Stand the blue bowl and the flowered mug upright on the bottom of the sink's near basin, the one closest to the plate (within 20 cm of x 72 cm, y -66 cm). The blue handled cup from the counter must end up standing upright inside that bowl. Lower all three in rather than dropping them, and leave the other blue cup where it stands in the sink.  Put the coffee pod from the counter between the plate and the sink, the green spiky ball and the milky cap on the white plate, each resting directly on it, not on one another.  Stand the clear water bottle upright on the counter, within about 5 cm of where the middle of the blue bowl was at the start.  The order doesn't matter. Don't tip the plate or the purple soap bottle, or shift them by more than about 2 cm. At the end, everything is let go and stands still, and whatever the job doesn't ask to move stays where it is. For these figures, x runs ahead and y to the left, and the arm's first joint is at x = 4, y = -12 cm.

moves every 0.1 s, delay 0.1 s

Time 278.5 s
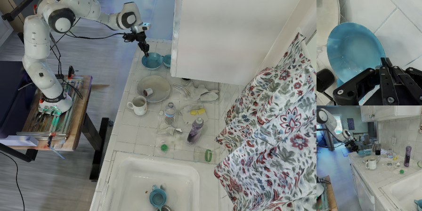C558 R481761515529589465449545573003e378650472

R491488494498500503497
R492488495498500503497
R493487495498500503497
R493487496498500503497
R494490498
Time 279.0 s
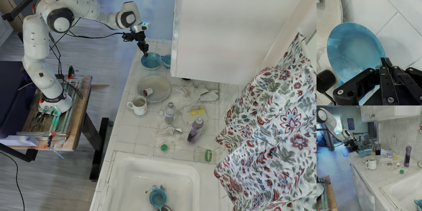C558 R480759514528589464449546573003e377649471

R496495500
R498499501
R500502502
R501503501
R502503501
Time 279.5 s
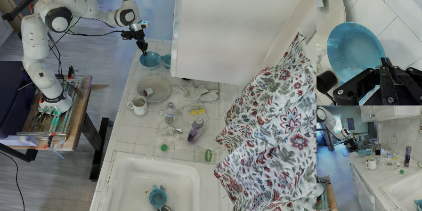C558 R478757514526589463448545572003e376648470

R502503501
R502503501
R502503501
R502502501
R503501501
R503500501
R503499501
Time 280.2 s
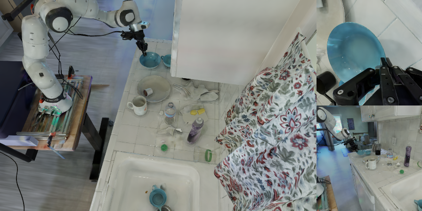C558 R478757514526589463448545572003e376648470

R503499501
R503499502
R502499502
R502500501
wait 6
R500489500501501499497
R500479500501502499497
R499458493502505499497
R496440485502507499497
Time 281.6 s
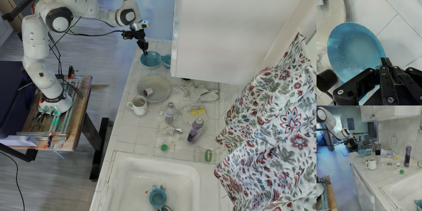C558 R480755514526589464449545573003e375648470

R493432462502510500497
R491432442502511500497
R490449421503512500497
R487468408503511500497
R483488401503510501497
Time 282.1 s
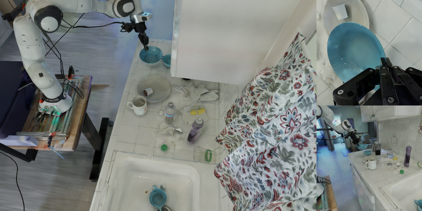C558 R482734500524590463461544581003e369642462

R480501401503509501497
R481507404504507500497
R482509407504506499497
R482508408504506499497
R483507408503506498497
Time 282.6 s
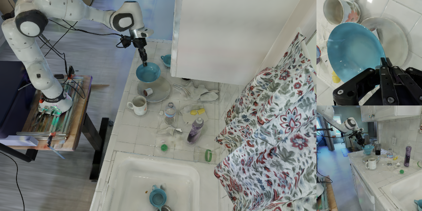C558 R481733463517591462473541587003e362637449

R484506409503506498497
R486506409502505498497
R487506410502505498497
R488506410502505497497
R489506411501505497497
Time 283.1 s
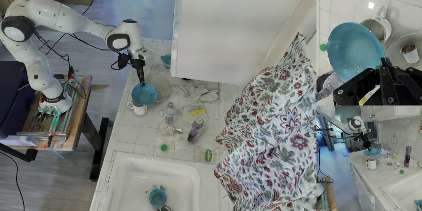C558 R478735427513592464485538591003e357635441

R489506411501505497497
R490506412501505498497
R492507413501506498497
R494509414502506498497
R498510413502507499497
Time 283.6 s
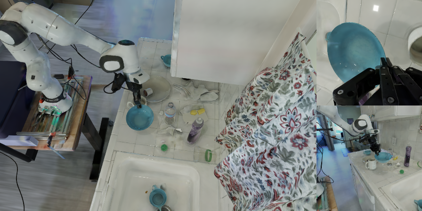C558 R475737391512592463496537593003e358635436

R501509412501507499497
R504509410501507499497
R506509409500507499497
R507510407500507499497
R507510405499507499497
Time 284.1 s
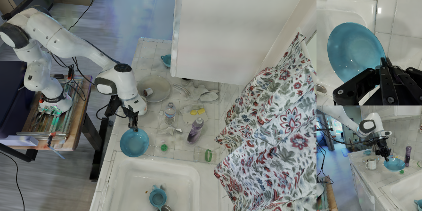C558 R472739358509593465508534594003e367639431

R507510404499507500497
R507510403499507500497
R508511403500507500497
R507516404500508500497
R506520406501509501497
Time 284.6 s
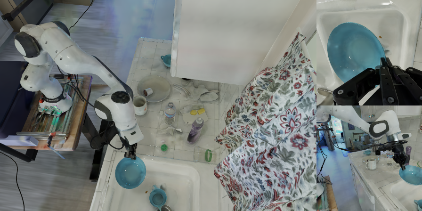C558 R471741323507593464520534592003e381648423

R506532414501509501497
R507541422502509501497
R507546443502507501497
R508547462502505501497
R507537480501503501497
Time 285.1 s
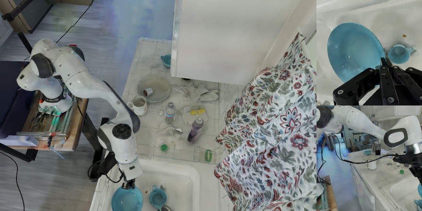C558 R471753295503593464531533589003e393665408

R506526491
R505512496
R503503496
R501500497501502498497
R499500497502502498497
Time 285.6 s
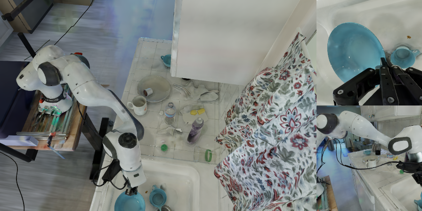C558 R473761292501593464531534589003e397673404

R498501497502502499497
R497502497502502499497
R497502498
R498502500
hold
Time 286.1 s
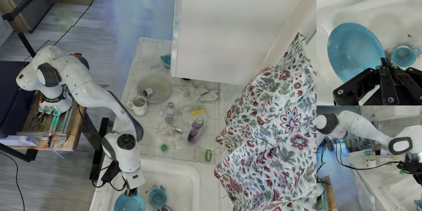C558 R472761291502593465533533589003e397673403

hold
hold
hold
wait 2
R499509499500501502497
R499519499501502504497
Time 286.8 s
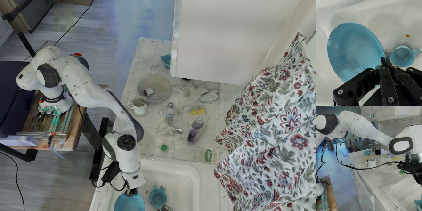C558 R473761291502594466533532589003e397674403

R499539499502503507497
R499555497502503510497
R500573495502503511497
R502584493501503510497
R503585492500502507497
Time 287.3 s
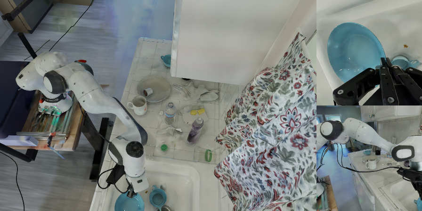C558 R471778293492595471534530589003e401684400

R503581491499501504497
R504567491
R505553491
R508537490497499499497
R509528490497498498497
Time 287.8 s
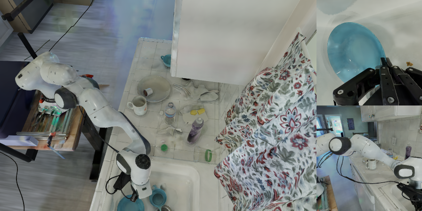C558 R470807294484595473534531589003e403704395

R509520491497498497497
R508516492497499497497
R507512493497499497497
R507510493498499498497
R507506494498499498497
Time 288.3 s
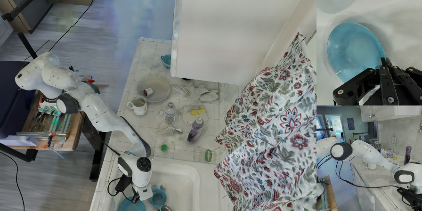C558 R470814293485595472534531589003e403712393

R506504494498499498497
R505501495
R504500496
R504499497498499498527
R503499497499499498527
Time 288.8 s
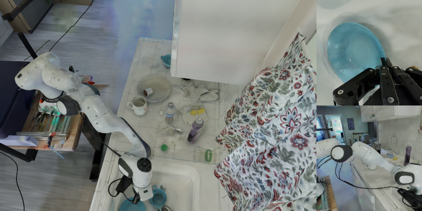C558 R471816292485595472534532589004e402715392

R503500497499499499525
R502500498499499499516
R501501499499499499507
hold
R499502500
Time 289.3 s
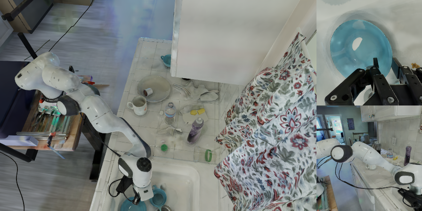C558 R472815291487595470534532588030e402715392

R497501501
R497501501
R497500501
R498499501
R498499501
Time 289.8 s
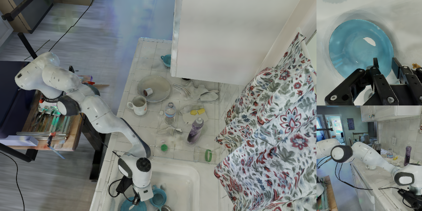C558 R472816291488595470534532588030e402715392

R499498502
R499498502
R499498501
R499498501
R500498501
R500498501
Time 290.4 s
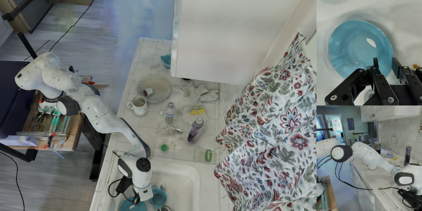C558 R472816291487595470534532588030e402714392

hold
hold
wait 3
R501490503
R502481506
R503461509501501500500
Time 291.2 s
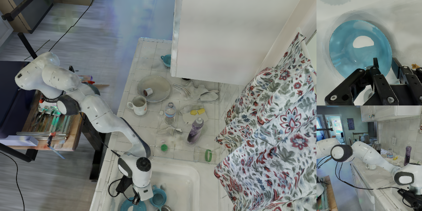C558 R472815291487595470533533589030e403712393

R504444511502501499500
R503426513505502499507
R499414514508502499507
R502411524510503498511
R508414533511503497505
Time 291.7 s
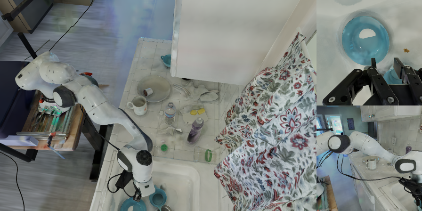C558 R476792294489595472534530589038e403699396

R518428550512503496510
R527440562513503495505
R535458573513503495510
R539471578512504496506
R541483580511506496509
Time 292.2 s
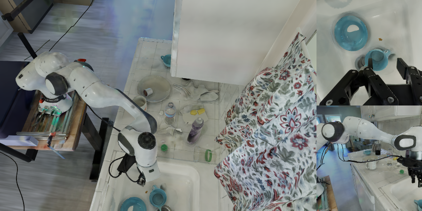C558 R485766312494599484535517592051e401683402

R542489579510506496505
R540492575510506497507
R537491570509506497500
R530492556508507497500
R525492544507506497500
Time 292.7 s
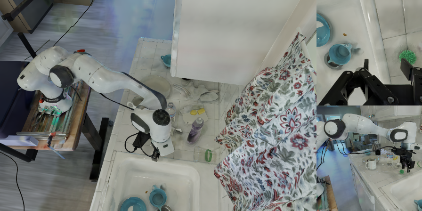C558 R502761342498600494537506593061e404679411

R517493528506506498500
R511495517505506499500
R507496507504505499500
R505497502503505499500
R504497500503505499500
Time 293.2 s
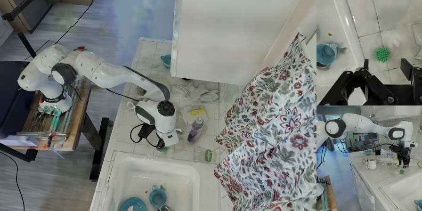C558 R507760352499600498538502592061e405678414

R504497500503505500500
R504497500502505500500
R504497499502504499500
R505499497501503499500
R504500496
R504501495
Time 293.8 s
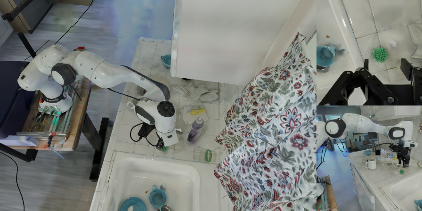C558 R507759353500600500541500591061e405678413

R504501496
R503501498
R502501499
hold
hold
